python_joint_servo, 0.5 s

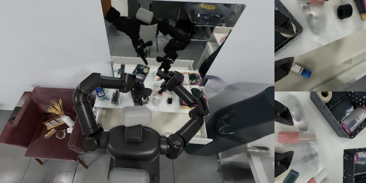R joints 101 -136 -116 -98 -9 70 79, 539 -189 59, 12 32 -94, 94 -35 0, 64. L joints 43 160 54 -110 77 27 -38, 386 -49 87, -4 -36 -93, -92 38 -10, 54. Camera -194 -28 1129, 55 3 -84, 7 -100 1
right.servo_j([1.758, -2.375, -2.018, -1.706, -0.152, 1.229, 1.379])
right.gripper.move(0.064)
left.servo_j([0.755, 2.801, 0.942, -1.923, 1.350, 0.474, -0.658])
left.gripper.move(0.054)

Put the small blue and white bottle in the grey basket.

right.gripper.move(0.063)
left.servo_j([0.633, 2.769, 0.885, -2.232, 1.047, 0.212, -0.696])
left.gripper.move(0.053)
